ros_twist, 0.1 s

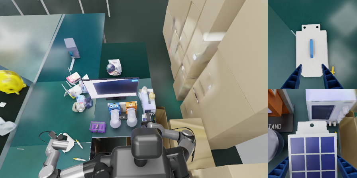R 384 -111 138, 56 0 -83, 3 -100 2, 84. L 245 655 155, 32 38 -87, 77 -64 0, 37. Camera -94 36 1450, 55 -3 -83, -5 -100 0

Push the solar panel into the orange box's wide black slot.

right_twist: {linear: {x: 0.019, y: 0.102, z: 0.228}, angular: {x: 0.00, y: 0.00, z: 0.00}}
right_gripper: {position: 0.066}
left_twist: {linear: {x: 0.000, y: 0.000, z: 0.000}, angular: {x: 0.00, y: 0.00, z: 0.00}}
left_gripper: {position: 0.036}
